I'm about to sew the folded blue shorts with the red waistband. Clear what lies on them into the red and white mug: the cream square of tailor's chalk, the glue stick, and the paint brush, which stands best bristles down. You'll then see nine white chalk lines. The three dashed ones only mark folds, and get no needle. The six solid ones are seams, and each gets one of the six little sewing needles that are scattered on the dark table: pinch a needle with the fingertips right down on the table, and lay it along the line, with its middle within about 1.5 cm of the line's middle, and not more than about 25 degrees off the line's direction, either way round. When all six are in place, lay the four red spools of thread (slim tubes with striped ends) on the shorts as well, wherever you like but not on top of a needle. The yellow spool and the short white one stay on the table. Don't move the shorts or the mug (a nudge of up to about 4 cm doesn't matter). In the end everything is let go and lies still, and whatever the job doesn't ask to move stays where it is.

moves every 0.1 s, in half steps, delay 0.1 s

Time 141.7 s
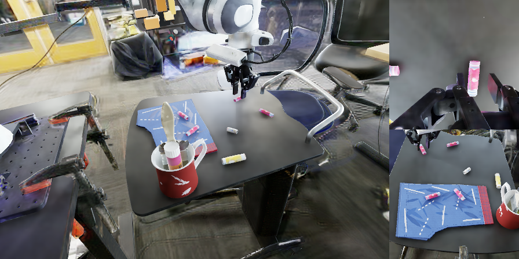C538 R532600424499600499439500579034e456468362

R505520504
R505516504
R506514505
R506512505
R506512505
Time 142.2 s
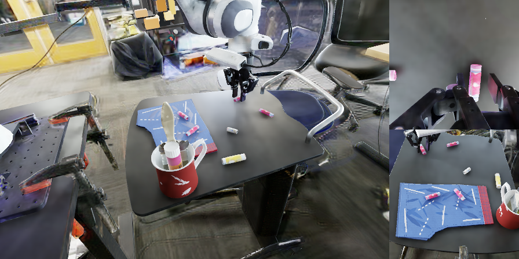C538 R532603424499600499439500579034e456470362

R505514504
R505514504
R504514506
R506514507
R506516507
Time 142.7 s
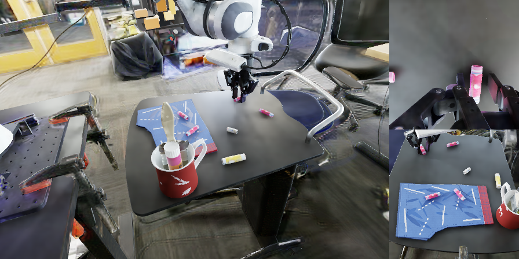C538 R532604424499600499439500579034e456471363

R500500500500500500500
hold
hold
hold
R500502500500500500466
R500504500500500500466
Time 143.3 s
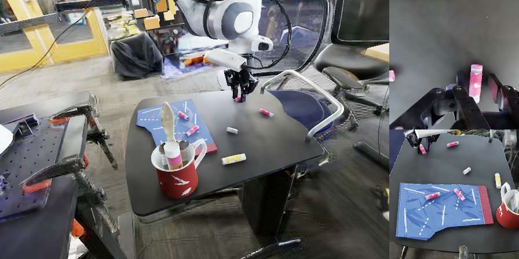C538 R532604424499600499439500579033e456471363

R498504499500500500469
R497504501500500500478
R496504500500500500486
R496504500500500500487
R496504500500500500487
R496504500
R496484500
R496462500
R468428494500498500490
R437396488500496500490
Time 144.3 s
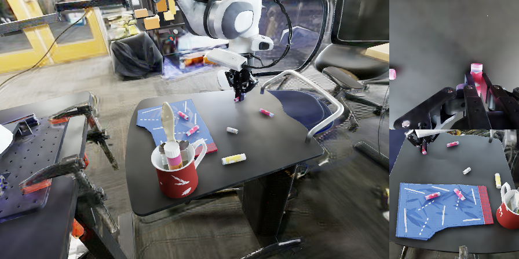C538 R532603424499600499439501579013e456469363

R380404478500492500490
R337424466502490501490
R304452453502490501490
R288468444500488500490
R285472440501488498490
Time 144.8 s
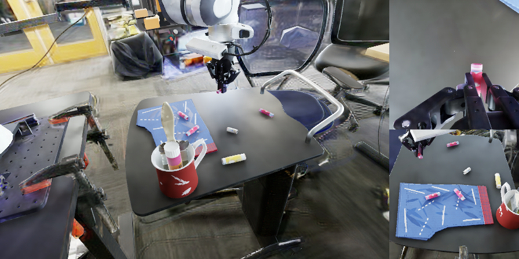C538 R513594423498600499433500574013e451451361

R289470442502488496490
R306472447502490496490
R326478452500492496490
R372498463501494494490
R411518472501498494490
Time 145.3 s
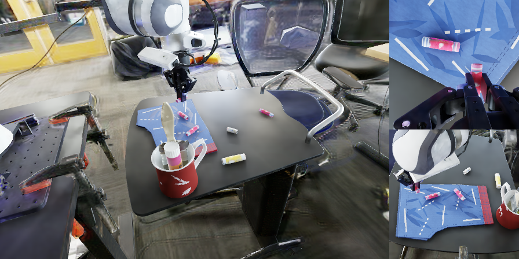C538 R478595415497600499427499568013e443437361

R452522484
R477522494
R492520503
R497520507
R498514510
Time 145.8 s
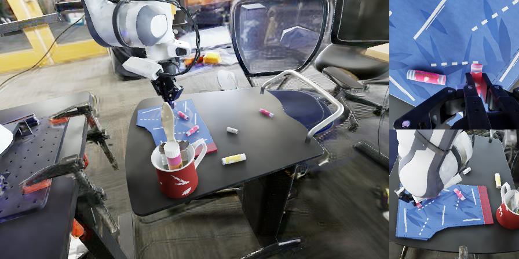C538 R470600411499600498426500567013e440437365

R499508513
R500504515
R501500516
R501500512
R501500507
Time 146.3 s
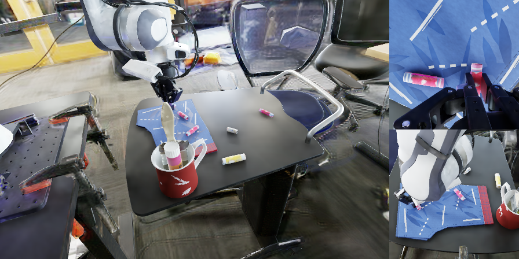C538 R469601412499600499426500567013e440438366

hold
hold
hold
hold
R500498500500498500521
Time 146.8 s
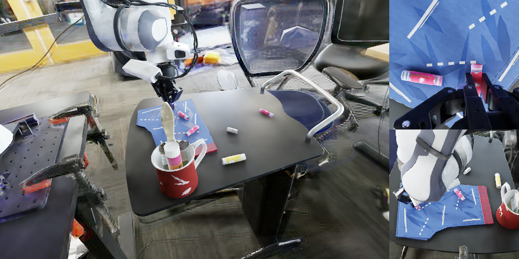C538 R470601413500600500426500568013e440438366

R500496500500498500521
R503472499500498500520
R505448498500496500512
R553430489500472500500
R598418475499448502500
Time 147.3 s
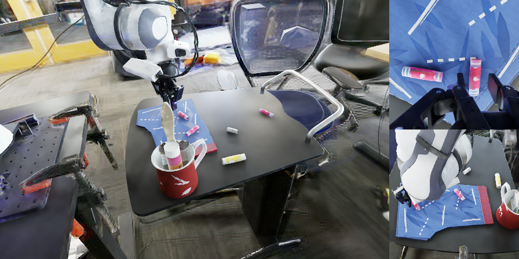C538 R471599414501600500425500567034e441437364

R649434459497422501500
R682456450499408502500
R693480451498400504500
R692498461499396506500
R691510474501394507500
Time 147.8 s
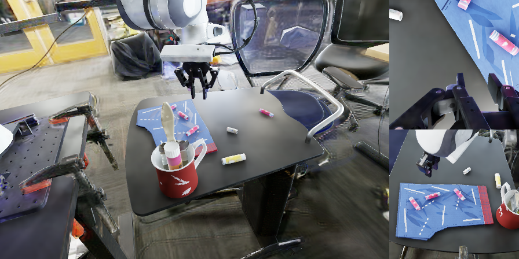C538 R500589406503600499403503525034e447438349

R691514483501394507500
R692514485503396508500
R693514484503398508500
R669530488504412506500
R645550492504426506500
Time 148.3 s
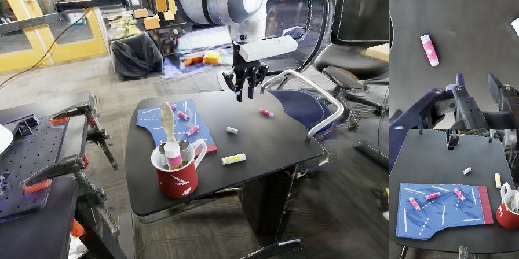C538 R535589399502600497408501461034e458455340

R592564501506450507500
R554570507506468507500
R527550513504482506500
R516524514505488504500
R512500512503492503500
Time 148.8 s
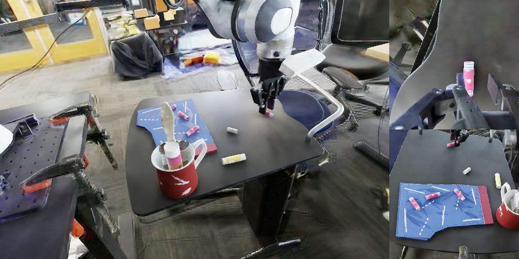C538 R549600397501600499420500440034e462473341

R509486509503492503500
R506484507503494503500
R502486505502494505500
R500490504502496505500
R498496504
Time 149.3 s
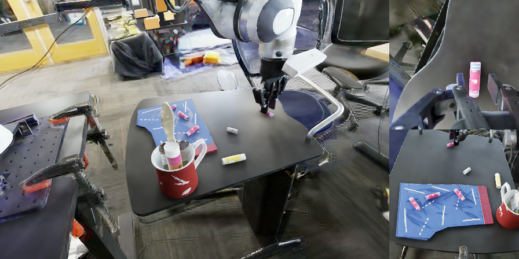C538 R550600398501600499421500438034e462476342

R497500503
R495504502
R496502500
hold
hold
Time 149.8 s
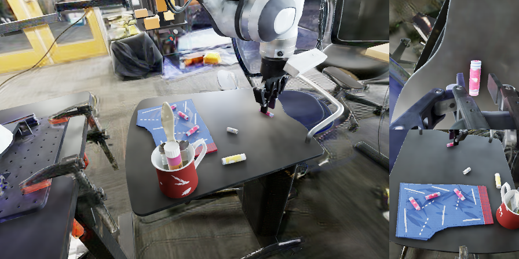C538 R550600398500600499422499438034e462476342

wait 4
R500504500
R499510502
R501514503
R501520503
R501522503
R503522503
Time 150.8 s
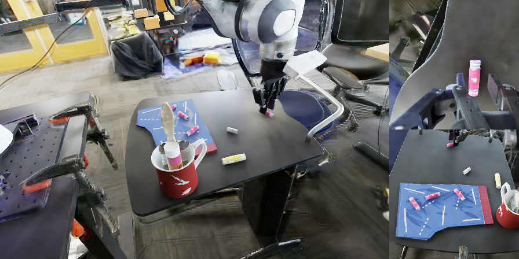C538 R549601398499600500422499438034e462477342

R505518503
R507516503
R509514504
R508514506
R508514506
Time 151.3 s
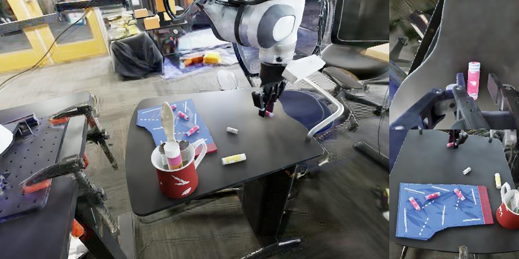C538 R549603398498600500421498438034e462479342

R508514506
R509514504
R509516504
R507518503
R507520503
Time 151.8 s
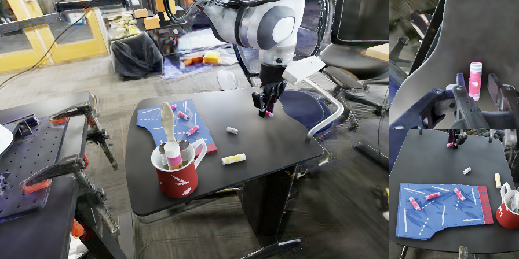C538 R549604398498600500421499438034e462480342

R505520503
R500500500500500500500
hold
hold
hold
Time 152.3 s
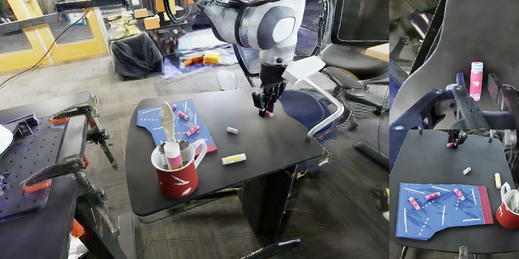C538 R549604399498600501421499438034e462480342

hold
R501502498498500499466
R501504498498500499466
R501504498498500499469
R499504497498500499479
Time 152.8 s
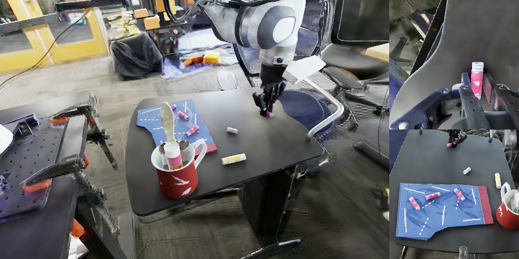C538 R549604399498600501421499438017e462480342

R499504497498500499487
R499504497498500499487
R499504497498500499487
R499504497
R499480497
R499456497
R462426491498520499490
R423398484497542501490
R366410471497574501490
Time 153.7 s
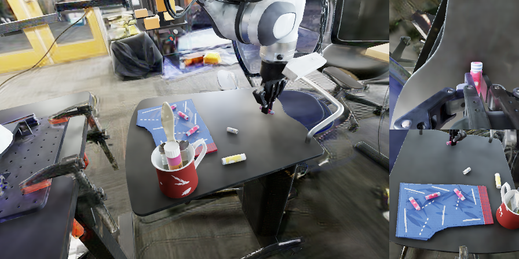C538 R549600399498600501419499441013e462476342

R321432454496594500490
R285458440496608500490
R256478433495612502490
R235486434496614505490
R232484437496616505490
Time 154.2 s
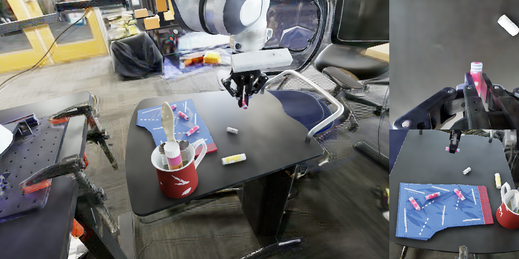C538 R525593395501600501400501497013e456451338

R258476447497612503490
R286470453496606498490
R337488466497584497490
R378510479497562497490
R425520491499538497490
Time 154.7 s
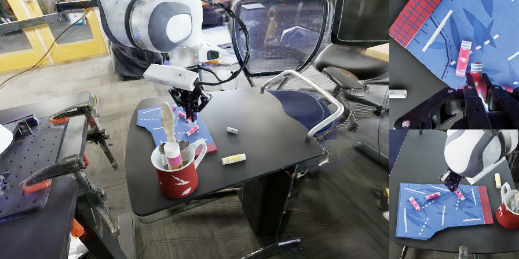C538 R488596385499600499418499557013e446434345

R456526499501522498490
R477524507503512499490
R484526510503506499490
R485522513
R486516516
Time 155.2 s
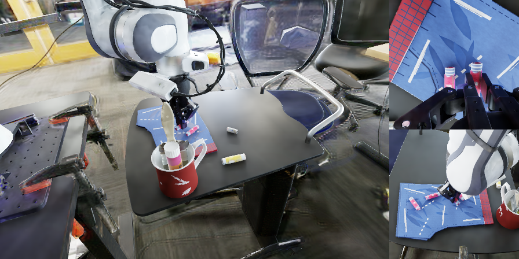C538 R482600383500600498426501567013e444434351

R490510517
R492506518
R492504516
R493504515
R495504511
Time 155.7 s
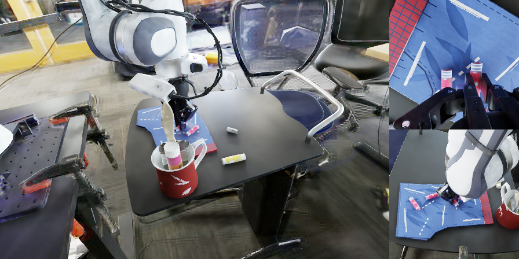C538 R481601384500600498426501567013e445435352

R497502507
R498500504
hold
hold
hold
R500496500502500501521
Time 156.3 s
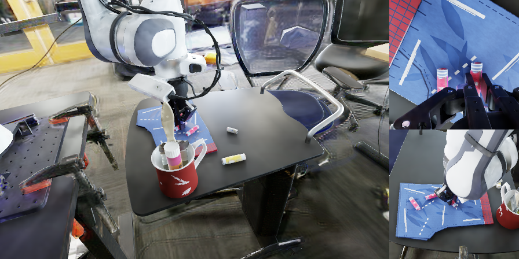C538 R480601385500600499426501567013e445436352

R500494500502500501521
R501472498502500501520
R500450496500500500512
R500404500
R495362502
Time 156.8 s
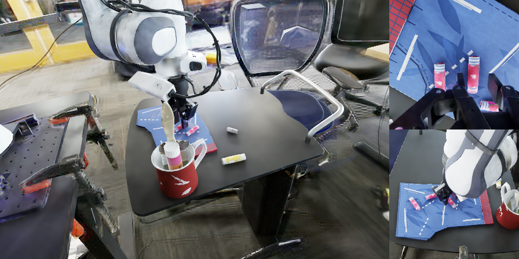C538 R481599387500600501426499568034e444434350

R489346510
R483346514495496502500
R477376507495496502500
R473406501494494504500
R474446490494494504500
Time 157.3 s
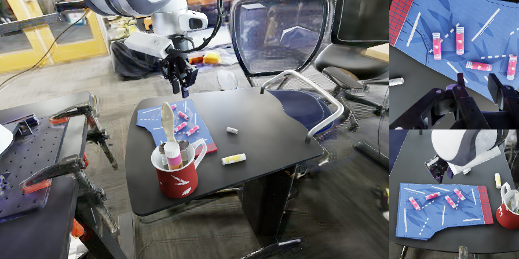C538 R483576394501600502428500569034e433421343

R475472482496496505500
R479488479496496505500
R481494478497496505500
R483494479497496505500
R484494482498496504500
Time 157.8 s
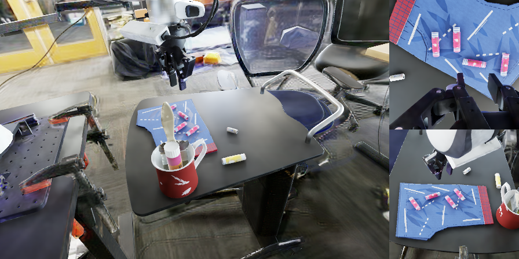C538 R482572394501600500427500569034e429417343

R487492485
R491492491
R494492495
R498494499
hold
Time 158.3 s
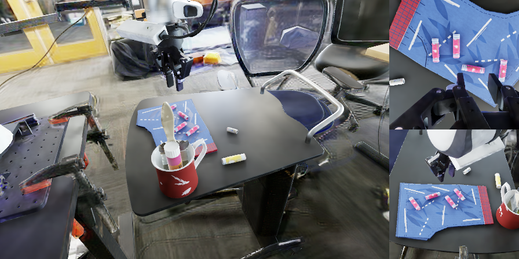C538 R480571392500600500426500568034e428416342

hold
hold
R502504501
R502504501
R502504501
R502504501
R502504501
R502504501
R502504501
R502504501
R501504503
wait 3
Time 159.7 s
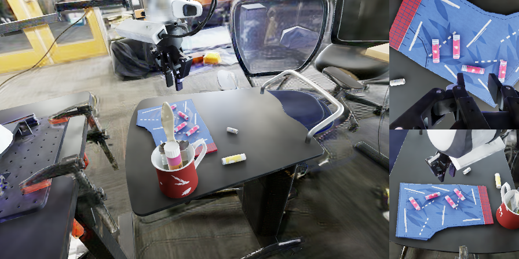C538 R480571392500600499426500567034e427416342

R504500502
R504500502
R504500502
R504500502
hold
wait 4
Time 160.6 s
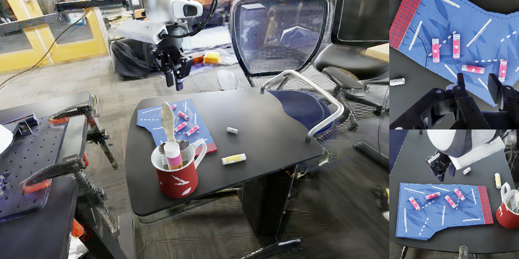C538 R480571392500600500426500568034e427416342

hold
hold
hold
hold
hold
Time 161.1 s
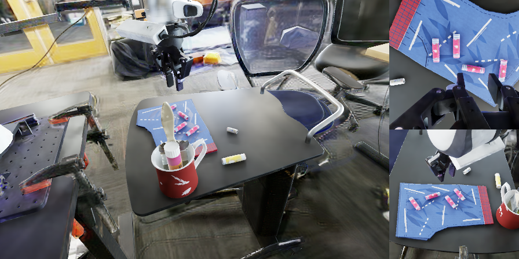C538 R480571392500600500426500568034e427416342

done
